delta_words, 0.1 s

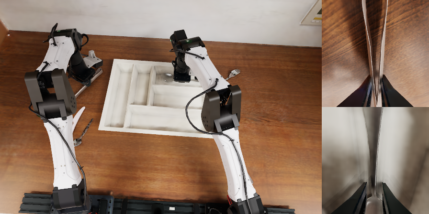R 99 775 527, 0 98 18, -7 18 -98, 21. L -302 777 496, 3 100 -8, 84 -6 -54, 13. Camera 794, 2 90 45, 100 -2 0

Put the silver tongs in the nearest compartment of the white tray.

R left 1 up 5 tipaway 0 open 1 L left 1 up 54 away 13 tipaway 4 cw 2 tipleft 1 close 13
